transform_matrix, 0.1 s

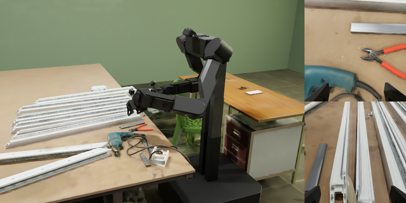R 320 -166 114, 94 12 -31, 12 -99 -1, 79. L 484 93 143, 20 -51 -84, -96 -26 -7, 60. Camera 947 1683 820, -32 -88 -34, -94 34 0
right matrix: 0.306 0.119 0.945 0.320 0.022 -0.993 0.117 -0.166 0.952 -0.015 -0.307 0.114; gripper: 0.079
left matrix: 0.180 -0.964 0.196 0.484 -0.822 -0.257 -0.508 0.093 0.540 -0.070 -0.838 0.143; gripper: 0.060

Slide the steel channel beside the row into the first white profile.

right matrix: 0.284 0.212 0.935 0.291 0.052 -0.977 0.206 -0.152 0.957 -0.010 -0.288 0.104; gripper: 0.068
left matrix: -0.035 -0.990 0.134 0.494 -0.897 -0.028 -0.441 0.076 0.440 -0.136 -0.888 0.136
